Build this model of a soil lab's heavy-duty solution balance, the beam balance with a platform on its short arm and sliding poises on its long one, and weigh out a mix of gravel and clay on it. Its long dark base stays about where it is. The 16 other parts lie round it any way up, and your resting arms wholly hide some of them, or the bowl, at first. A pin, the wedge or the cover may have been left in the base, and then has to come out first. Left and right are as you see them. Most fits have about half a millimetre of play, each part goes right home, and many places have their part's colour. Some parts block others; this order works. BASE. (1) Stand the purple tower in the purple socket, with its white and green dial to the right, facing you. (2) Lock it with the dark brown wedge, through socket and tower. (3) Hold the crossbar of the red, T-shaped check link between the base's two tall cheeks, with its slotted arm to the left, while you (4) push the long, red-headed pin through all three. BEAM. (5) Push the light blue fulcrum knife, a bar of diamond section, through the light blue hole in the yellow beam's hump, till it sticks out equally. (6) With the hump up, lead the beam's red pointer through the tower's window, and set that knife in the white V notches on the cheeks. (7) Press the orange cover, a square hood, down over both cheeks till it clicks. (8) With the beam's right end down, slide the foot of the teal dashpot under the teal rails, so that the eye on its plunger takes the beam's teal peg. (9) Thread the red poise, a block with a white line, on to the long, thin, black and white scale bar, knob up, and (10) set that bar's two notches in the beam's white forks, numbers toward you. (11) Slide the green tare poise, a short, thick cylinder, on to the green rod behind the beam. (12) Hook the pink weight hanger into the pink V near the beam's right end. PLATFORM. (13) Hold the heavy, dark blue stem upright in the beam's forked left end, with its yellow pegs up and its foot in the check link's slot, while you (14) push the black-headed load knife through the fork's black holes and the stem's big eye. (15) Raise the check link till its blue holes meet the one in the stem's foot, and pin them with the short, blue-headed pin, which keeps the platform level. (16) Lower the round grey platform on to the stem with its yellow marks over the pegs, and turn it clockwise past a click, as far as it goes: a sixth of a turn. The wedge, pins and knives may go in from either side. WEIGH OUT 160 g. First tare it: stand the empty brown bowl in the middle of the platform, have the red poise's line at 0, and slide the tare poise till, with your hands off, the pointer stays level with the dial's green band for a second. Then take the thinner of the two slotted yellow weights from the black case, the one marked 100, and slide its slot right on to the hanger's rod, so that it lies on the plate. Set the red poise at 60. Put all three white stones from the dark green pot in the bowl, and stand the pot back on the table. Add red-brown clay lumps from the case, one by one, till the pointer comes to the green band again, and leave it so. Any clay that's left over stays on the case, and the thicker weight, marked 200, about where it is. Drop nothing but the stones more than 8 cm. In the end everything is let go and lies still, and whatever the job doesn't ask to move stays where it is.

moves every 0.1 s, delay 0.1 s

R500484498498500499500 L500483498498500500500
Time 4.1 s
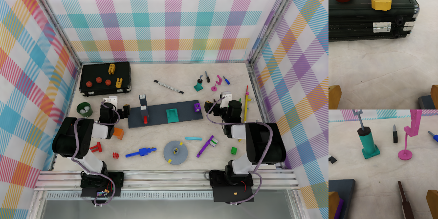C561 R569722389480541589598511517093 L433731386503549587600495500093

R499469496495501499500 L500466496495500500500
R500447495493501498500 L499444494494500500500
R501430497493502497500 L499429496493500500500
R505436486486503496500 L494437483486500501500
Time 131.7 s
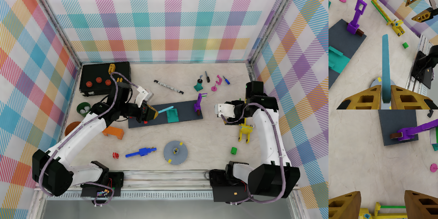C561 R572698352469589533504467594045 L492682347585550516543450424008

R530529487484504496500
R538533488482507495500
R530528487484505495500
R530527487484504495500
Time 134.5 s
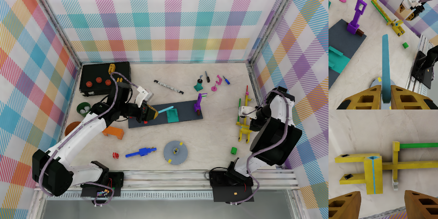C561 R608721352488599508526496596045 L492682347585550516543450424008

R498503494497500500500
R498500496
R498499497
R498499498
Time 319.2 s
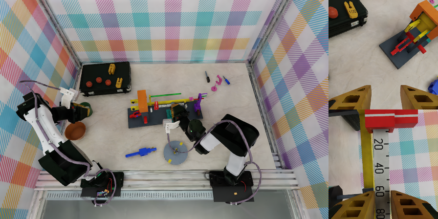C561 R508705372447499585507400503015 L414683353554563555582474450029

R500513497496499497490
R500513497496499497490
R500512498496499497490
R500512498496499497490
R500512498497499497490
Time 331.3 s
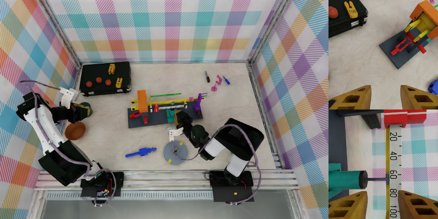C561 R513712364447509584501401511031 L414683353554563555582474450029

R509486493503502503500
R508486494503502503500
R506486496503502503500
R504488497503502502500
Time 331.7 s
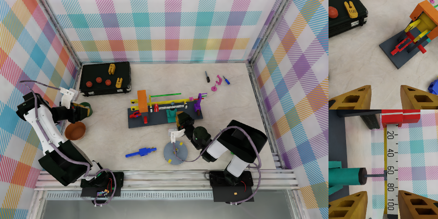C561 R514711362446508584501401510031 L414683353554563555582474450029

R504490498503502502500
R504490498503502502500
R504489499503502502500
R503490499503502502500
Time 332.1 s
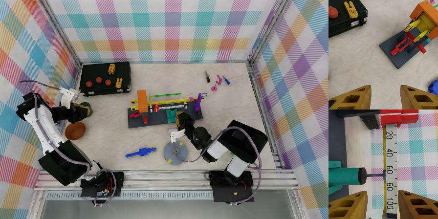C561 R514711362446507584502401510031 L414683353554563555582474450029

R503490499502502502500
R502493499
R502496500
hold
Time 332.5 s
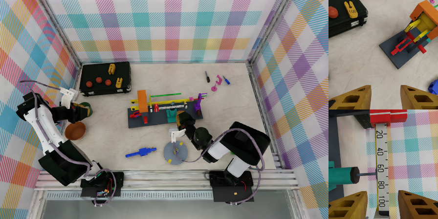C561 R515707362448504585505400507031 L414683353554563555582474450029

R500503500
R500503500
R500503500
R500503500
R500503500
R500503500
R500503500
R500503500
R500503500
R499502500
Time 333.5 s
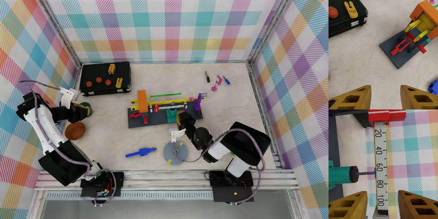C561 R515708362448504585504400507031 L414683353554563555582474450029

hold
hold
hold
hold
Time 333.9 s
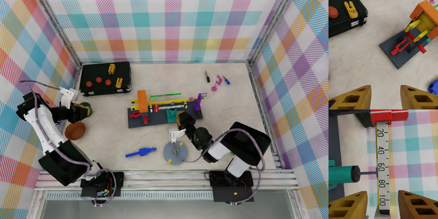C561 R515708362448505585504400508031 L414683353554563555582474450029

hold
R506501500497504503516
R512503500493509506516
R519504499489514510508
R524506499486517512500
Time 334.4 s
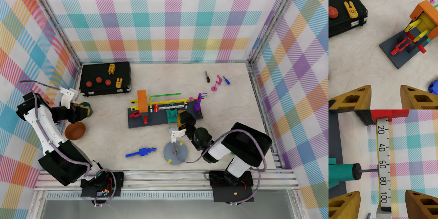C561 R517708361451506587506401511047 L414683353554563555582474450029

R529509500484520513500
R531514501482521513500
R532517500481522513500
R532519500480522512500
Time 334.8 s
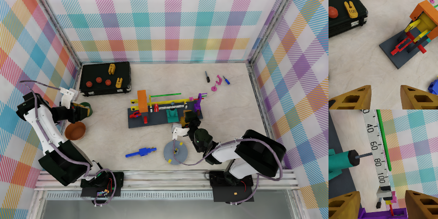C561 R523708361464512593522405520047 L414683353554563555582474450029

R532518500480522512500
R530515501481522513500
R528512501482522513500
R528510501482523514500
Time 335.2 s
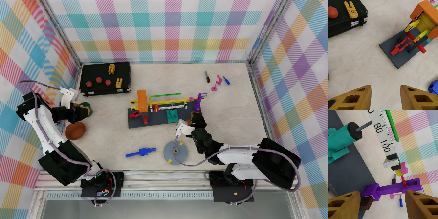C561 R532712360480525595538413531047 L414683353554563555582474450029

R530510501482523513500
R531510500482523513500
R533510499482524513500
R532510498483523512500
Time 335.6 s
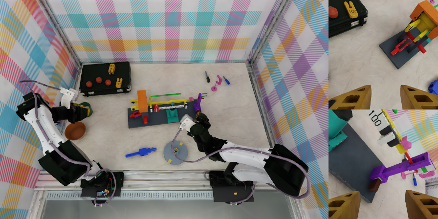C561 R539714360493540592555425537047 L414683353554563555582474450029

R532509497483523512500
R531508497483522513500
R529507496483522514500
R526506495483520515500
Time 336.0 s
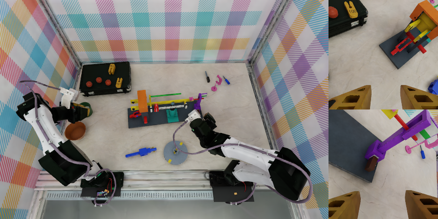C561 R548717359508554584571438533047 L414683353554563555582474450029

R524507494483520515500
R524507494482519515500
R523507492482519515500
R522507490482519514500
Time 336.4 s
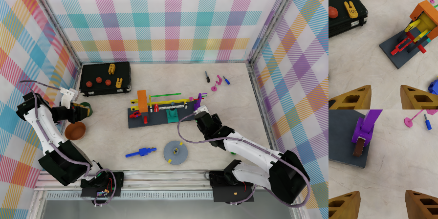C561 R557718359515567573585453525047 L414683353554563555582474450029

R522509482482519514500
R522509476482519514500
R524509467482519514500
R525505462483520514500
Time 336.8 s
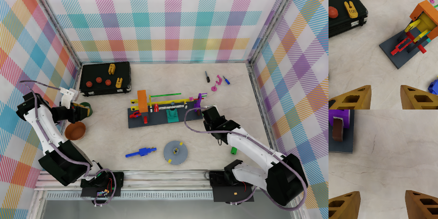C561 R565722353519581556595470512047 L414683353554563555582474450029

R525502459484521514500
R524503457484521514500
R524504455483521514500
R523504454483520514500
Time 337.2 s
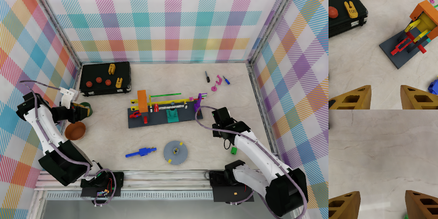C561 R573722344518588543598482495047 L414683353554563555582474450029

R523504452482520514500
R520505453482518514500
R511504463486512511500
R507503466487508510500
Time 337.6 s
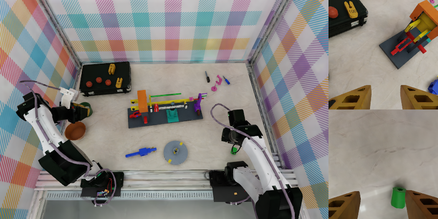C561 R582723333516595529596493472047 L414683353554563555582474450029

R505503470488506509500
R506502472489506509500
R504504475490504508500
R501505479491502507500
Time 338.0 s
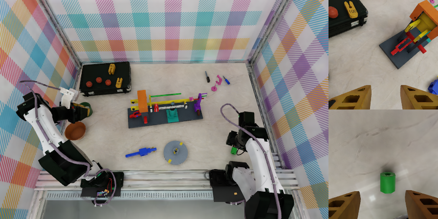C561 R587724327512597520592497462047 L414683353554563555582474450029

R499505482492500506500
R497507486493499505500
R496510488494498505500
R495513489494498504500
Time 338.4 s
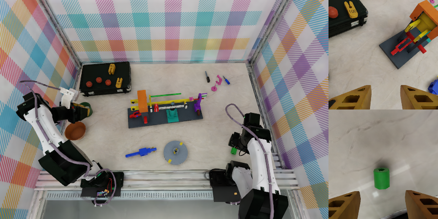C561 R588725324509598517591498459047 L414683353554563555582474450029

R496513491495499504500
R496512493496499503500
R497509496497499503500
R497506497498499502500
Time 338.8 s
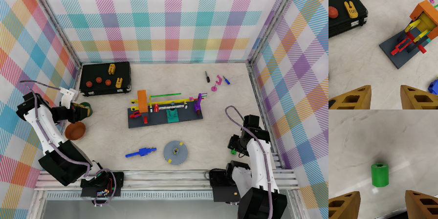C561 R588728322508599514592498460047 L414683353554563555582474450029

R497503498498499502500
R497503498498499502500
R498503497498500502500
R498503497498500502500
R497503498
R498502498
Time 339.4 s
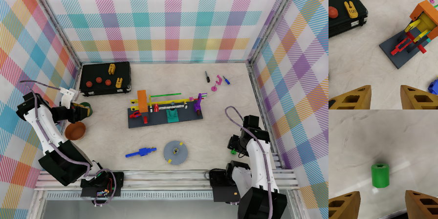C561 R587728322508599514592499460047 L414683353554563555582474450029

R499502498
R499501498
hold
hold
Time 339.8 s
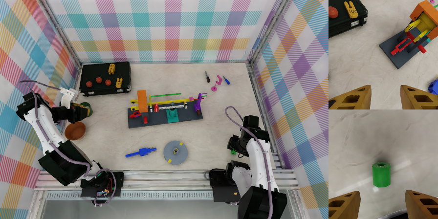C561 R587729322506599513592499460047 L414683353554563555582474450029

hold
R500503499
R500506500
R500509501
R501511504
R502511506
R502510507
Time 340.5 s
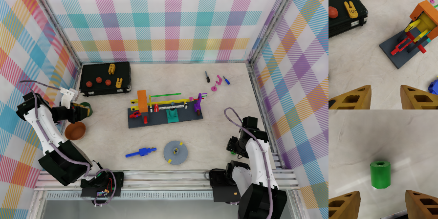C561 R587732321506599510592499460047 L414683353554563555582474450029

R502510508
R502510508
R502506507
R502505507
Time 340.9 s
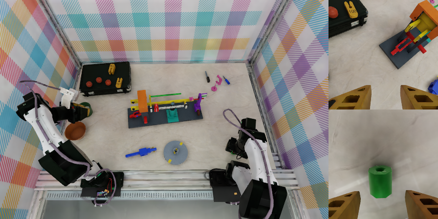C561 R587736321506599510592499460047 L414683353554563555582474450029

R502505507
R502506506
R502507506
R502507506
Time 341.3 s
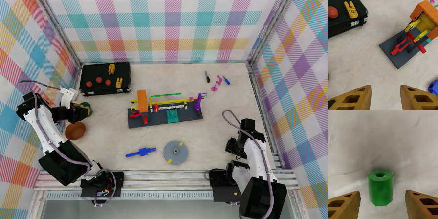C561 R587738321506599511592499460047 L414683353554563555582474450029

R502507506
R502504506
R502501506
R501499505
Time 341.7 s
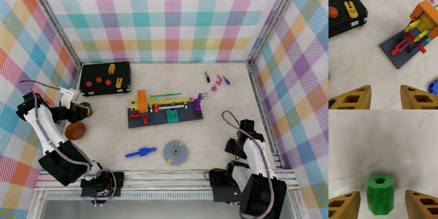C561 R587740322506599511592499460047 L414683353554563555582474450029

R501499504
R501499503
R501499503
R501499503
R501500502
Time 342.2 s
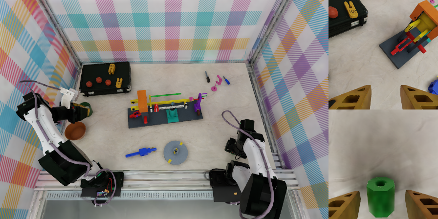C561 R587740323506599512592499460047 L414683353554563555582474450029

hold
hold
hold
R500500500500499501460
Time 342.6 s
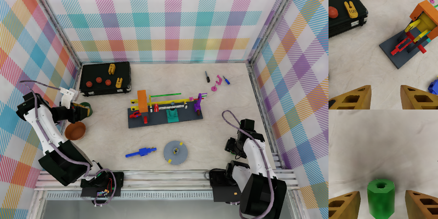C561 R587740323506599512592499460047 L414683353554563555582474450029

R500500500499499501460
R500500500500499500473
R499499500500499500475
R499499500500500500474
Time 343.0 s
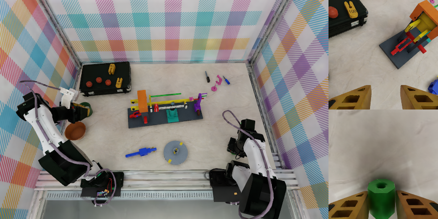C561 R588740323506599513592500460026 L414683353554563555582474450029

R500500499499500500474
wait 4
R500487500
R500475500
R497461508502495499490
R494454514504489498490
R489456519505483497490
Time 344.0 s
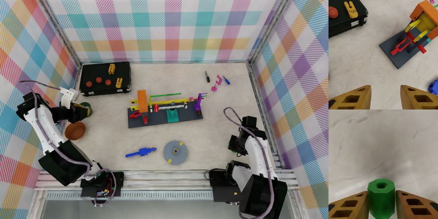C561 R587734325506599514593500462026 L414683353554563555582474450029

R487461521506479497490
R487466523506477496490
R488467525506476496490
R487467528507475496490
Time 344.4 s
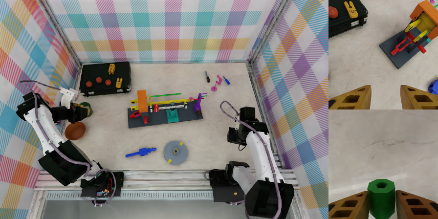C561 R584723334505597522598499483026 L414683353554563555582474450029

R487465530508475496490
R486465531510474496490
R485464532510474496490
R483466532509473496490
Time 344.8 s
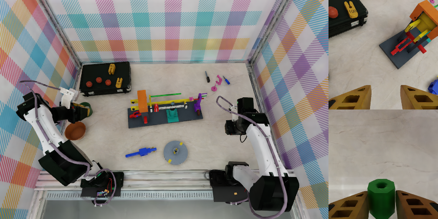C561 R580714343502596529600495507026 L414683353554563555582474450029

R480467533509473496490
R477472532508473496490
R474476532508472495490
R471480532507472495490
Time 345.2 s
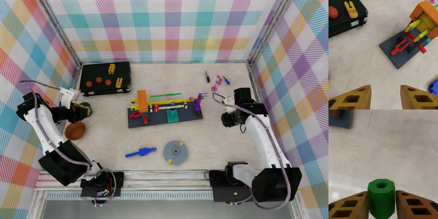C561 R575707352498594534594490533026 L414683353554563555582474450029

R469481534507473494490
R468481536508473494490
R468481537509473494490
R470481538509474494490
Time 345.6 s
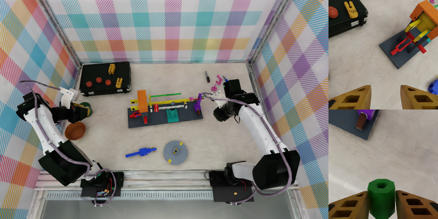C561 R565705359494594532580486558026 L414683353554563555582474450029

R472480538509474494490
R474478538509474494490
R476477537510473495490
R477477536509472495490
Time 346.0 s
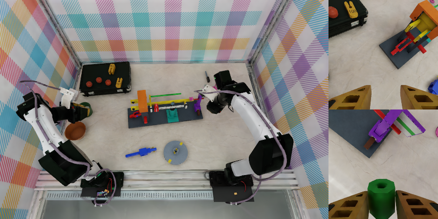C561 R558702369491594533562480576026 L414683353554563555582474450029

R478477534508472495490
R477478532507471495490
R477479528505471494490
R478480525504471494490
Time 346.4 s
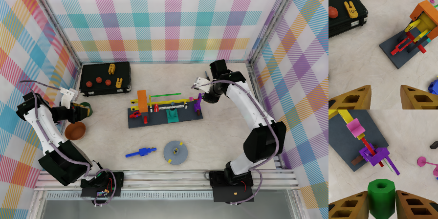C561 R552697381488592536539471587026 L414683353554563555582474450029

R478481524503471494490
R478483522503471494490
R478484521502471494490
R476487519501470494490
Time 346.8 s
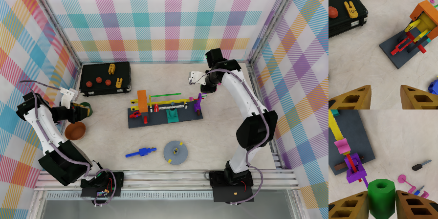C561 R547692391484592536513465593026 L414683353554563555582474450029

R475489519500470493490
R472506507495477496490
R469521495490485498490
R468532485486491499490
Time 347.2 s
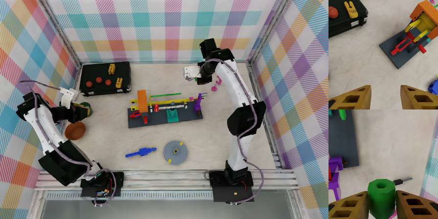C561 R540691400481592534488464592026 L414683353554563555582474450029

R475522487489495500490
R479518490491499502490
R483514490493502503490
R483515490493503503490
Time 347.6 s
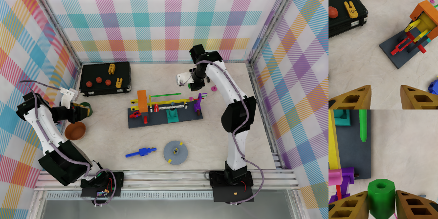C561 R533700396482596522481475595026 L414683353554563555582474450029

R483519489492503503490
R485520490492503502490
R488519492492503502490
R488516493493503502490
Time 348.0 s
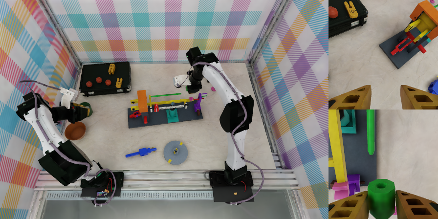C561 R531703394482597518482479596026 L414683353554563555582474450029

R489515493494503502490
R488514493494503502490
R488514493494503503490
R488514494494503503490
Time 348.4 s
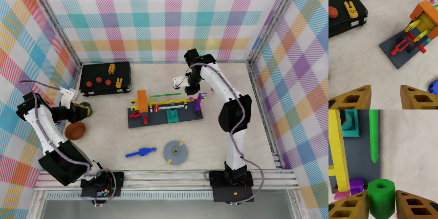C561 R529706393482597515484482597026 L414683353554563555582474450029

R489513494495502503490
R490511495496502502490
R491509496497501502490
R492507498497501502490
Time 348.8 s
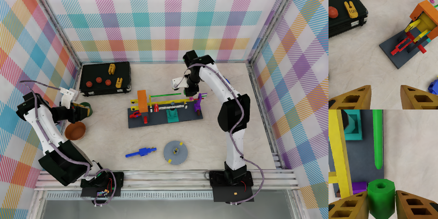C561 R528708392482598513485485598026 L414683353554563555582474450029

R493507498497501502490
R493506498497501502490
R493505498498501502490
R494503498
